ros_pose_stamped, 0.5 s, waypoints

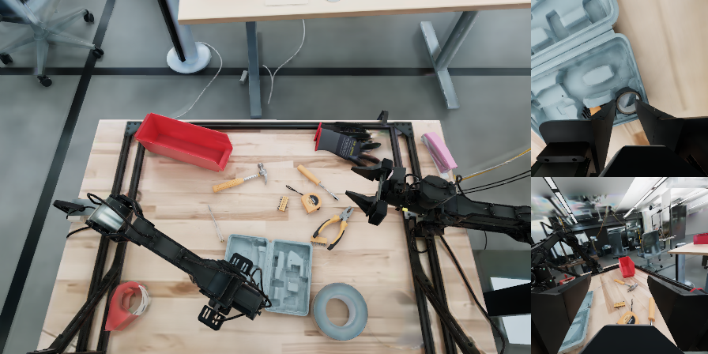R 65 -228 209, 32 95 5, 92 -30 -25, 80. L -195 97 36, 0 -2 -100, -89 45 -1, 32. Camera -309 -19 1014, 43 2 -90, 1 -100 -2
right_pose: {position: {x: 0.0650, y: -0.2277, z: 0.2090}, orientation: {x: -0.605, y: -0.329, z: -0.532, w: 0.492}}
right_gripper: {position: 0.0798}
left_pose: {position: {x: -0.1951, y: 0.0966, z: 0.0361}, orientation: {x: 0.523, y: -0.852, z: 0.009, w: 0.005}}
left_gripper: {position: 0.0324}

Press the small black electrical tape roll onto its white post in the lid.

right_pose: {position: {x: 0.0650, y: -0.2277, z: 0.2092}, orientation: {x: -0.605, y: -0.329, z: -0.532, w: 0.492}}
left_pose: {position: {x: -0.1958, y: 0.0984, z: 0.0569}, orientation: {x: 0.524, y: -0.852, z: 0.003, w: 0.001}}
left_gripper: {position: 0.0155}
